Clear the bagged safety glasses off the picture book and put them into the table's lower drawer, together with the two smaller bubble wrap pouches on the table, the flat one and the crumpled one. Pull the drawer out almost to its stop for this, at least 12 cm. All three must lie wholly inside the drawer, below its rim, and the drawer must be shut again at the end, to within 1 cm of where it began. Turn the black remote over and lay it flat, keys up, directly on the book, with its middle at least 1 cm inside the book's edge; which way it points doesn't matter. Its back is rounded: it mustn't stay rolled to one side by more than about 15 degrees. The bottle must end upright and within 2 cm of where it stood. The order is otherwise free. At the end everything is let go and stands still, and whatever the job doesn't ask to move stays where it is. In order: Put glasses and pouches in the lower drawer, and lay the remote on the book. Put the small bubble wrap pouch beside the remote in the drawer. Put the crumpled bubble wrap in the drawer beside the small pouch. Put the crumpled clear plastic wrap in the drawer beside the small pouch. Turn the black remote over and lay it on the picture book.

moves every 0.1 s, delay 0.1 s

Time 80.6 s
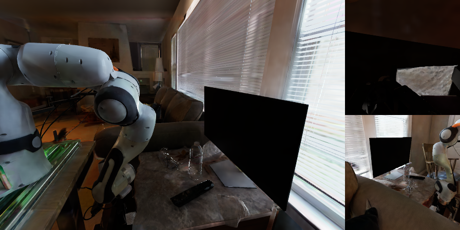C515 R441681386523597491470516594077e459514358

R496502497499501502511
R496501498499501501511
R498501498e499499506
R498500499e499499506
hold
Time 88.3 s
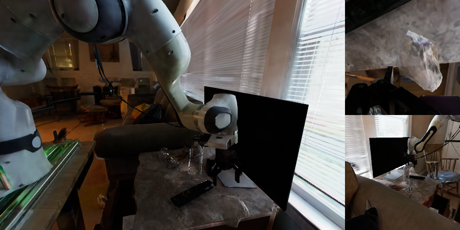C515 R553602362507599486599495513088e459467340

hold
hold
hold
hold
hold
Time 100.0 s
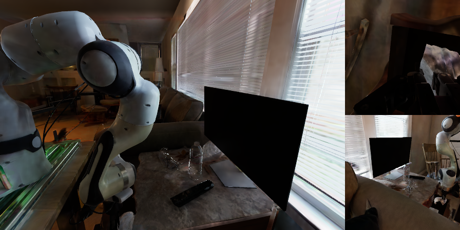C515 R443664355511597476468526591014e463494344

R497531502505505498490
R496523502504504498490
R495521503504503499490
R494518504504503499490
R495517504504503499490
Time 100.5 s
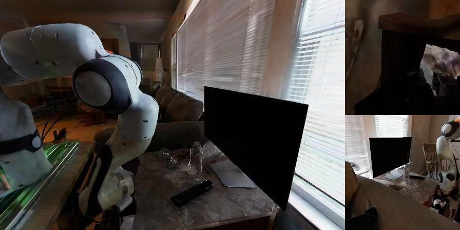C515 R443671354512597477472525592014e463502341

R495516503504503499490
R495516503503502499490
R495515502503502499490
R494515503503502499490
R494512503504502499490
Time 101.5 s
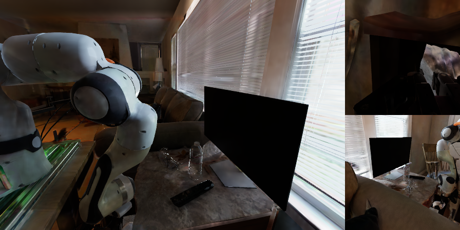C515 R444677354514597478474525593019e462508340

R494503502503501500525e499503501
R495502501502501501515e500502502
R497501500501500501506
hold
hold
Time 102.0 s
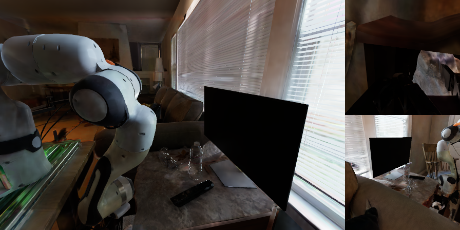C515 R442678355514597480475523594048e462509340

hold
hold
hold
hold
hold
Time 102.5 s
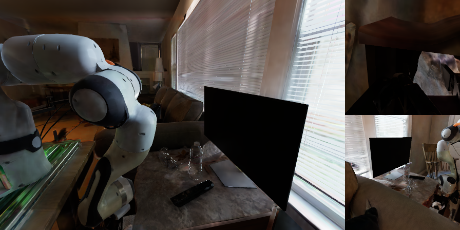C515 R442678355513597480475522594048e462509340

hold
hold
hold
hold
hold
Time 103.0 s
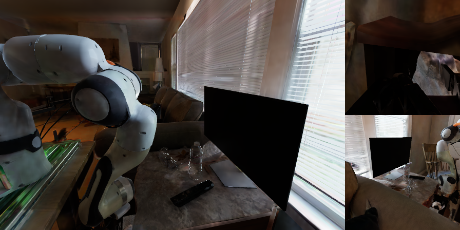C515 R442678355513597480475523594048e462507341

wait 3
R499476503500500501500
R498453505500498503500
R498431506499497504532
R500416506498496504532
R504409503496493504530
R502430500496493503520
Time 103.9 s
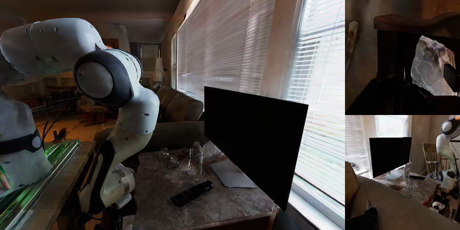C515 R443661358510598482472520594069e463492343

R503430497495492503511e491428508
R503429493494491504500e485427508
R504423492493491505500
R510417497493487505500
R514414503492484505500
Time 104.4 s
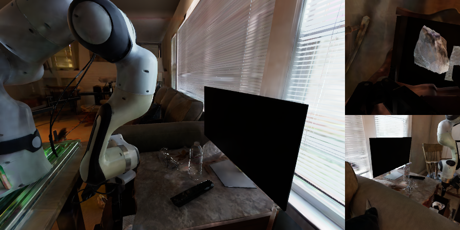C515 R446637359506598479463522590080e459468349

R518423515492479505500
R520433525493476505500
R519450532493474505500
R517463532494474506500
R511477521494479505500
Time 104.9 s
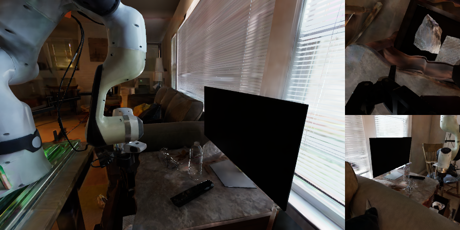C515 R454617369507597475443524578080e448447358

R511483520495479506500
R512486521494478506500
R512489516494482505500
R516489522493480505500
R518489526493478505500
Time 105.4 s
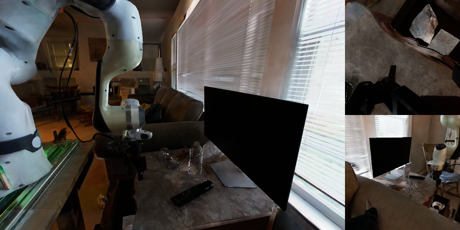C515 R459610381508596475425522562080e443442363

R515491521493481505500
R517491524493480505500
R518491526493479506500
R515493521493482505500
R516494525493481506500
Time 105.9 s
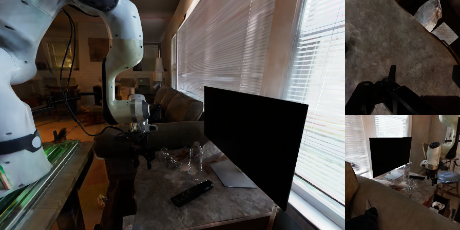C515 R467606395511596474411521540080e441441365

R516495527493479506500
R513498522493482506500
R514500526493481507500
R515502529492480508500
R512504524493483507500
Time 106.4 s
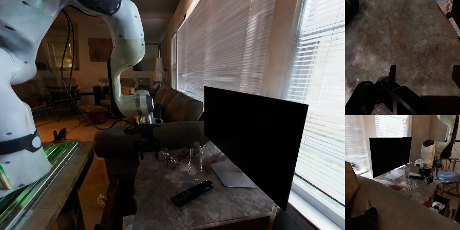C515 R473602406514595472403519517080e441442367

R513505528493482508500
R514505530493480508500
R511506524493483508500e508518513
R513506528493482508500e508520516
R514506532492480508500
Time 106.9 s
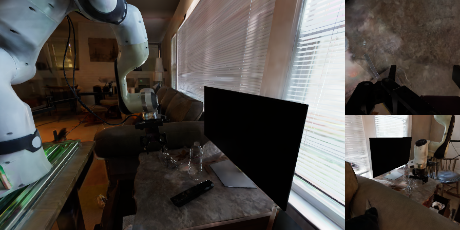C515 R478601417515595472401515498080e443446370

R512506526493483507500
R512506527493483508500
R511507525493483508500
R512507524493484508500
R508507517494488507500
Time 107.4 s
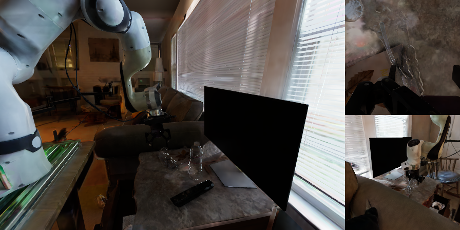C515 R484601430518594471404511474080e444451375

R505508514494490507500
R504507511494491507500
R503507510494491507500
R503506509495492506500
R502506507495493506500
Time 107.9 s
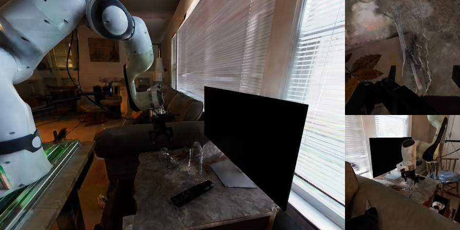C515 R487601435519594471407508464080e445454378

R501506506495494506500
R501506505495494506500
R501505505495495506500
R500506503495495505500
R498506501495497505500
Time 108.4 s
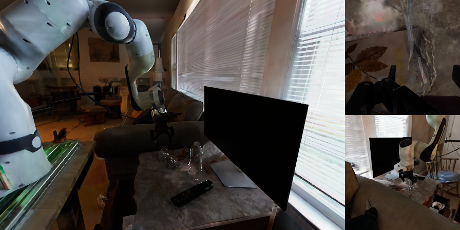C515 R489601440520594471410506457080e446456379

R497506498496498505500
R496506496496499505500
R496505495496499505500
R496505495496499505500
R497504497497499504500
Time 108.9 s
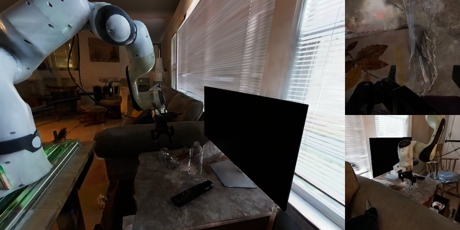C515 R489601440519594470410504456080e446458380

R498503498498499503500
R499502499
hold
hold
hold
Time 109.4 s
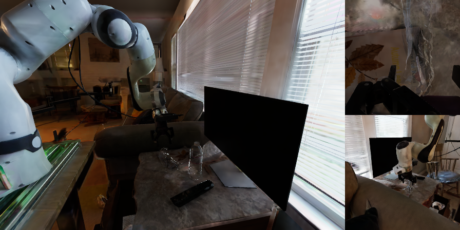C515 R488602439516593468411500455080e446459380

hold
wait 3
R501514497
R502529495501500500500
R502535495
R505539496
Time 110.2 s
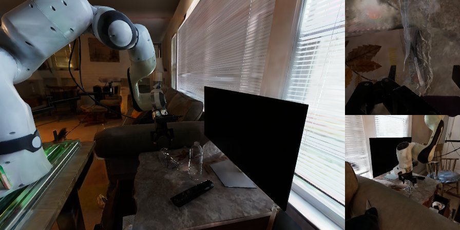C515 R487606438514593467411498455080e448462380

R508538499503498498500
R509533501503498497500
R509528502502499497500
R509518503502499497500
R508511505502499496500
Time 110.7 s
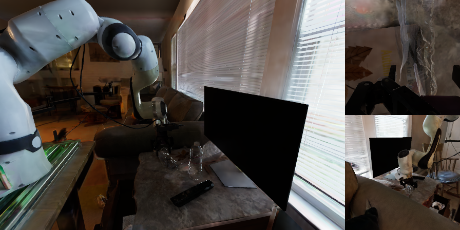C515 R487617435512594468411496455080e450468381

R508506505502499496500
R508504505502499496500
R507503504501499496460
R506503504501499496460
R505503503501499496460
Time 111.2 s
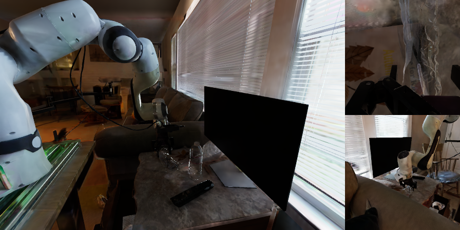C515 R488618436513594469411497454072e450470381

R503503503501500497460
R501501501500500498460
R501501501500501499460
R502486501501502499460
R502472501501503498460
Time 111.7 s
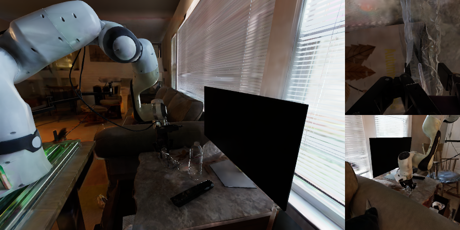C515 R489618437516594469411500454044e450469382

R501458501502504497460
R500445500502504497490
R500450500501503498490
R500460499
R499472498
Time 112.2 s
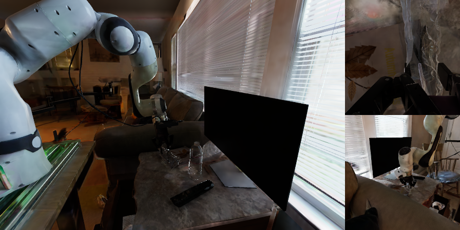C515 R489610437518594470410503456044e448464381

R498481498
R497486498
R497488497
R497491497
R497495497
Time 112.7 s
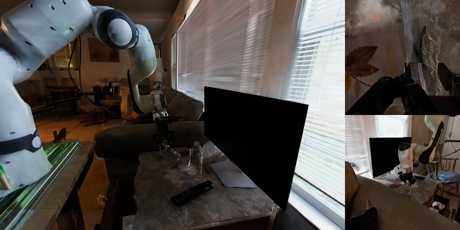C515 R490604438518594471409504458043e447460379

R496499497
R496502497
R497503497
R497503497
R498503498
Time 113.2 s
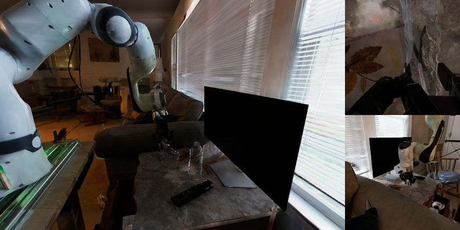C515 R489604437518594470409504458043e447459379

R499502499
hold
hold
hold
hold
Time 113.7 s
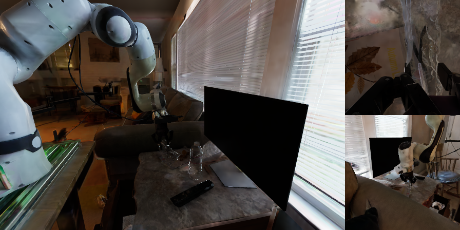C515 R489604437517594470409503458043e447459379

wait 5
R487504496501502499490
R473506493502503498490
R459508490502505498490
R465504492503504497490
R465500491503504495490
